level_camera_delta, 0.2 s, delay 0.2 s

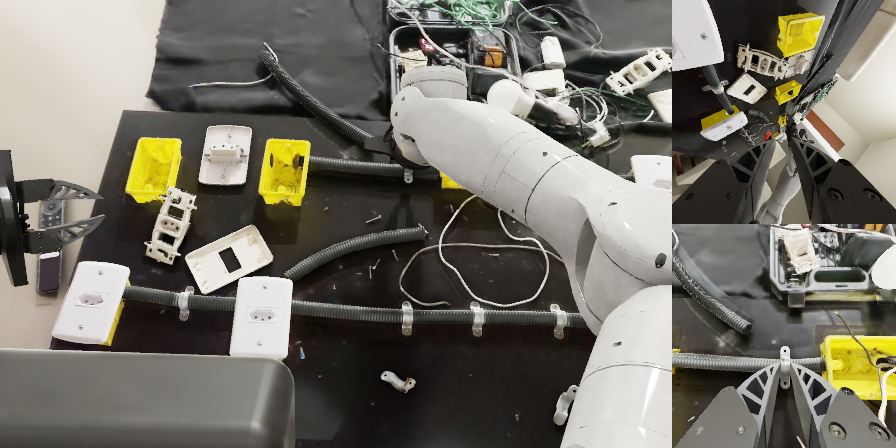R 118 772 562, 2 91 42, 100 0 -4, 12. L -291 609 376, 76 49 43, -7 -59 80, 29. Camera 819, 0 86 50, 100 0 0

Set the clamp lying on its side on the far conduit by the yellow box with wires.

R501510500500500500494 L500500500500500500501
